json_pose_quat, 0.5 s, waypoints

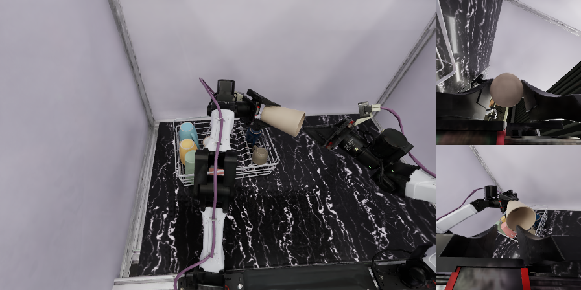R 358 -16 331, 76 63 15, 59 -59 -54, 47. L 471 70 288, 25 -92 -29, 36 -19 91, 68. Camera -115 290 836, 64 -3 -77, -5 -100 0
{"right": {"position": [0.358, -0.016, 0.331], "rotation": [0.449, -0.652, -0.035, -0.609], "gripper": 0.047}, "left": {"position": [0.471, 0.070, 0.288], "rotation": [0.594, 0.773, 0.225, -0.011], "gripper": 0.068}}

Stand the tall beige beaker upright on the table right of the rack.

{"right": {"position": [0.358, -0.015, 0.328], "rotation": [0.449, -0.656, -0.035, -0.606], "gripper": 0.046}, "left": {"position": [0.474, 0.070, 0.283], "rotation": [0.591, 0.774, 0.229, -0.009], "gripper": 0.027}}
